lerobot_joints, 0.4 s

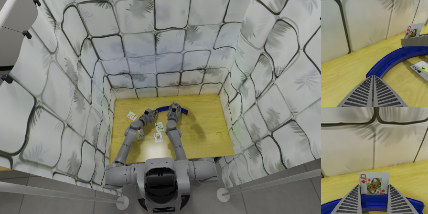R joints -76 9 -15 -107 6 -40 -34, 630 -160 70, 84 -23 -50, -26 -97 0, 59. L joints 67 17 21 -103 -7 41 -19, 607 12 35, 67 -50 -55, -60 -80 0, 0. Camera -147 -12 1447, 49 -1 -87, -6 -100 -3
{"right_j1.pos": -75.6, "right_j2.pos": 9.5, "right_j3.pos": -14.5, "right_j4.pos": -106.9, "right_j5.pos": 5.9, "right_j6.pos": -39.6, "right_j7.pos": -34.4, "right_grip.pos": 50, "left_j1.pos": 66.9, "left_j2.pos": 17.2, "left_j3.pos": 20.6, "left_j4.pos": -103.1, "left_j5.pos": -6.9, "left_j6.pos": 41.4, "left_j7.pos": -18.6, "left_grip.pos": 0}

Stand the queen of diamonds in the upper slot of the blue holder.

{"right_j1.pos": -75.6, "right_j2.pos": 9.2, "right_j3.pos": -15.0, "right_j4.pos": -107.4, "right_j5.pos": 5.5, "right_j6.pos": -40.7, "right_j7.pos": -34.7, "right_grip.pos": 59, "left_j1.pos": 68.7, "left_j2.pos": 17.0, "left_j3.pos": 19.5, "left_j4.pos": -107.2, "left_j5.pos": -7.0, "left_j6.pos": 44.9, "left_j7.pos": -17.5, "left_grip.pos": 11}
